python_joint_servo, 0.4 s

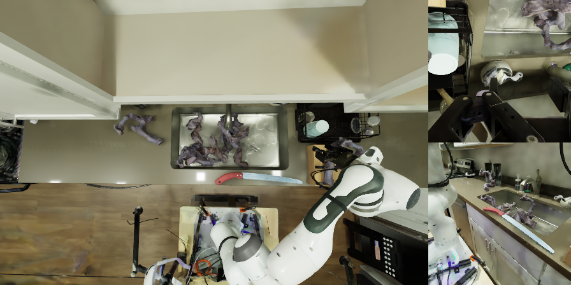R joints -45 5 -5 -91 36 97 -65, 500 -364 302, 47 34 -81, -25 94 25, 60. Camera 420 54 1150, 9 6 -99, 5 -100 -6
arm.servo_j([-0.788, 0.081, -0.095, -1.589, 0.637, 1.697, -1.128])
arm.gripper.move(0.060)

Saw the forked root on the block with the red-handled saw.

arm.servo_j([-0.866, -0.187, 0.132, -1.969, 0.704, 1.743, -0.602])
